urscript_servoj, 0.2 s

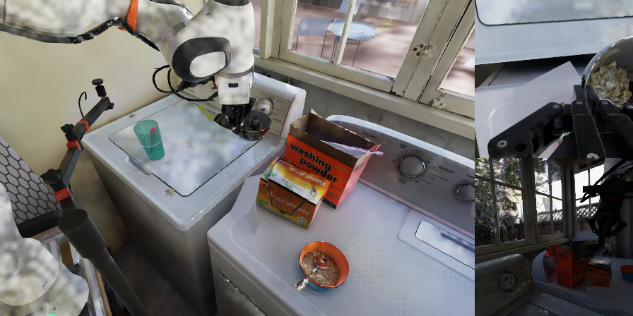R joints 5 -4 -4 -122 12 127 74, 567 41 257, 15 18 -97, 97 17 18, 3. Camera 235 -459 685, 41 62 -67, 83 -56 0
servoj([0.0877, -0.0746, -0.0754, -2.1329, 0.2009, 2.2159, 1.2867])
rq_move(245)

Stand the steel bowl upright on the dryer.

servoj([0.0473, -0.0840, -0.1216, -2.0984, 0.2204, 2.1502, 1.2283])
rq_move(255)
